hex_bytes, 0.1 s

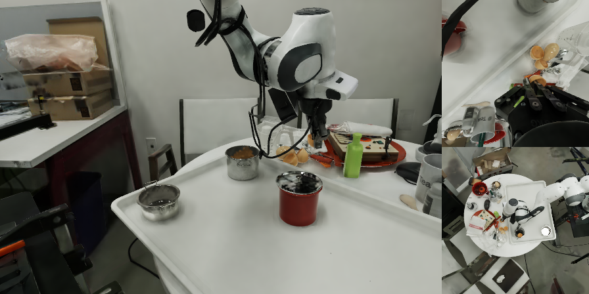R 241 309 720, 18 94 28, -5 -27 96, 9. Camera 403, -2 39 92, 100 6 0

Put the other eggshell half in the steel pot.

89881E79B8478347F8E61
